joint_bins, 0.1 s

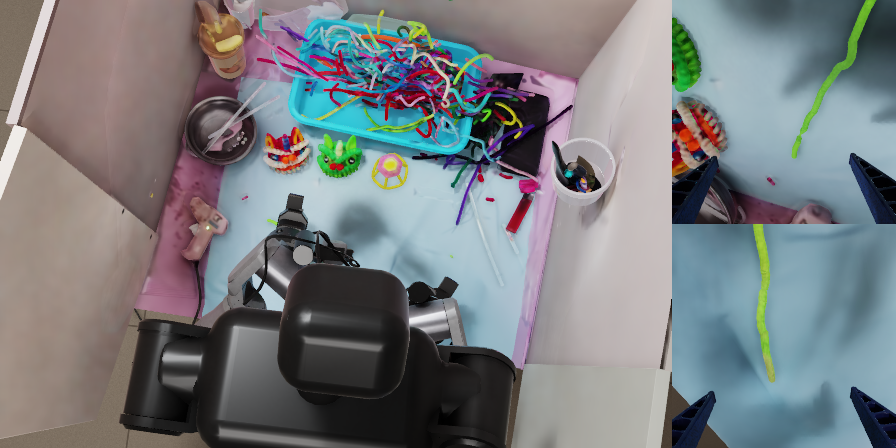R joints 23 -10 30 -143 12 105 -134, 136 -188 44, 12 -3 -99, 89 -45 12, 103. L joints -4 11 -39 -130 -14 102 148, 276 98 75, 38 0 -92, -92 12 -38, 103. Camera 43 -17 1706, 15 2 -99, 10 -99 0

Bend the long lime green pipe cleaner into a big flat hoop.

126 132 131 133 132 129 130 154 121 125 133 140 134 133 133 154
